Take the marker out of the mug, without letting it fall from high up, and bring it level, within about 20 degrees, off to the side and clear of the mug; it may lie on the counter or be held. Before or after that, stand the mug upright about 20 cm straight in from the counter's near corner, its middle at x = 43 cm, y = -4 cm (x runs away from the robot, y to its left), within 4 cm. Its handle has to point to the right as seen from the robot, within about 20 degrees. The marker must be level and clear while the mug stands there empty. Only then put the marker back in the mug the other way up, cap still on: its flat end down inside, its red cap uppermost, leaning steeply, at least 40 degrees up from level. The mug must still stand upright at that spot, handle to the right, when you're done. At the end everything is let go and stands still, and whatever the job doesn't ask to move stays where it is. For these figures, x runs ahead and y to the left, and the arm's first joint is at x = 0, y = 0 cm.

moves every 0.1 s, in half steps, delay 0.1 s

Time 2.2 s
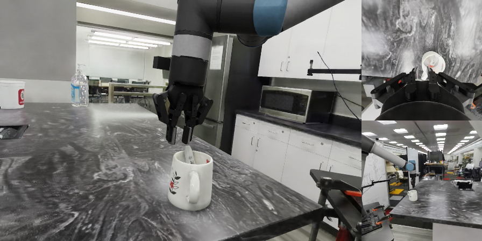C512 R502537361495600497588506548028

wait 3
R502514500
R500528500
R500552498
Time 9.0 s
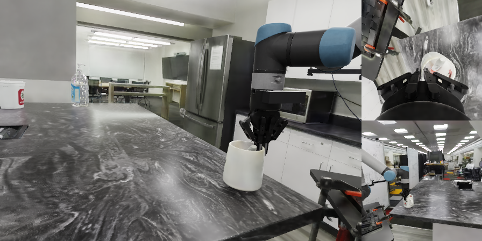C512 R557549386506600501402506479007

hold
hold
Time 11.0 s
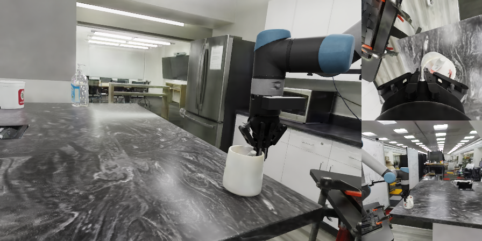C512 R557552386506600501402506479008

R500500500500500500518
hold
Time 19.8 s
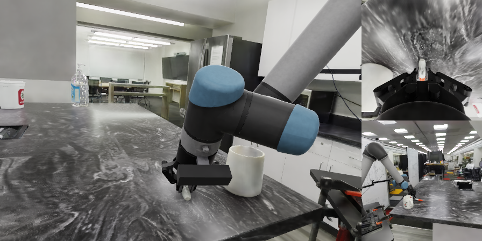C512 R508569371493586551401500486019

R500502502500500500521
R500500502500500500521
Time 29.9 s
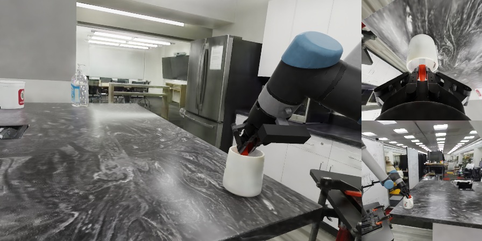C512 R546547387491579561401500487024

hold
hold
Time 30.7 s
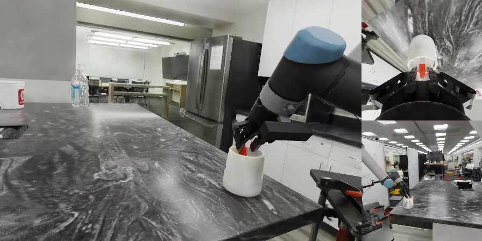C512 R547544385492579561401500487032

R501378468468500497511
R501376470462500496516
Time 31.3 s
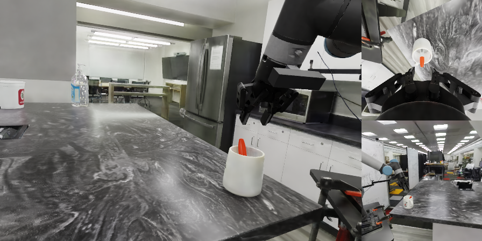C512 R547526380494589545401500486046

R500464494488500499500
R500478498492500500500
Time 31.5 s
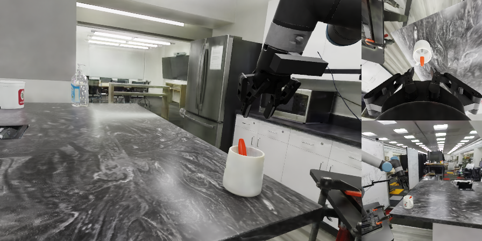C512 R547522379495591541401501486050

R498486500
R498490500
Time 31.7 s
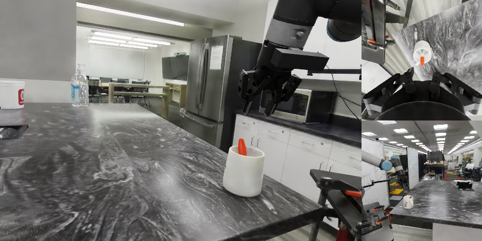C512 R548521379495592539401501486050

R498492500
R498494500
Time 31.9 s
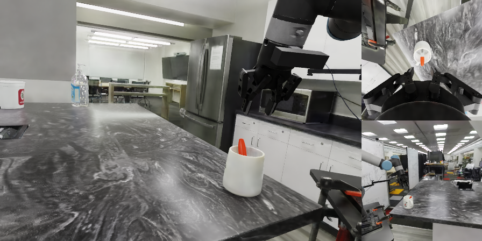C512 R548520379495592538401501486050

R498496500
hold
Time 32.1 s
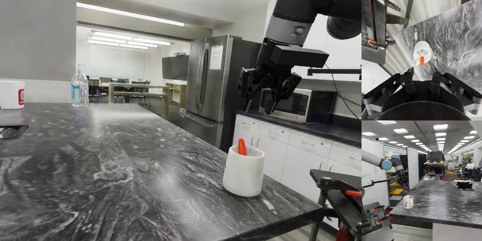C512 R547520379495592538401500486050

hold
hold
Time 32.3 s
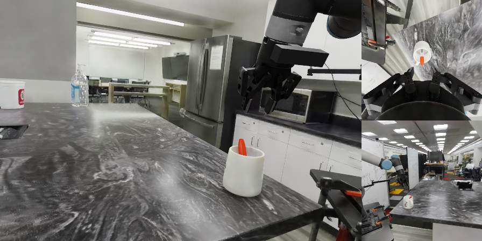C512 R547520379495592538401500486050

hold
hold
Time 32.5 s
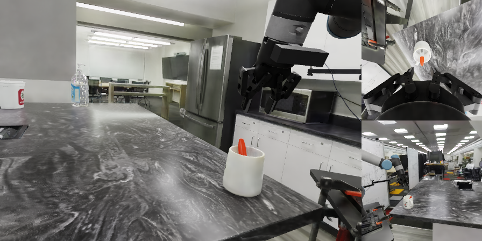C512 R547520379495592538401500486050

hold
hold
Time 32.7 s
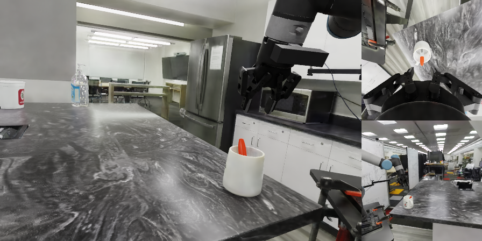C512 R547520379495592538401500486050

hold
hold
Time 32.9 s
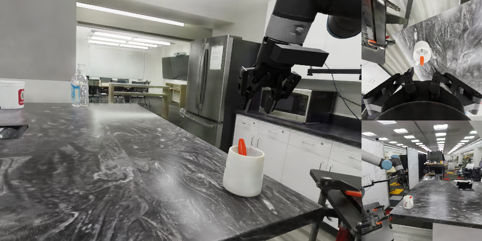C512 R547520379495592538401500486050

hold
hold
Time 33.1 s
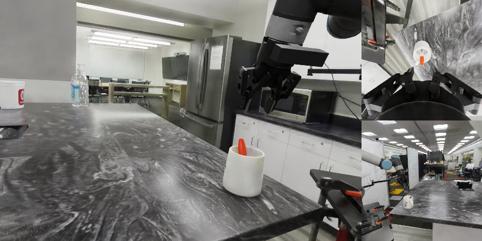C512 R547519379495592538401500486050

hold
hold
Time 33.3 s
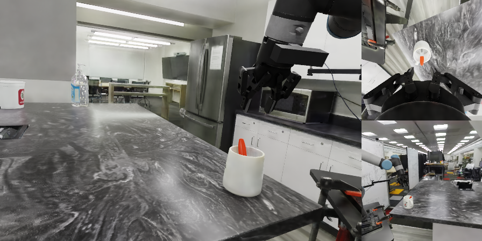C512 R547520379495592538401500486050

done
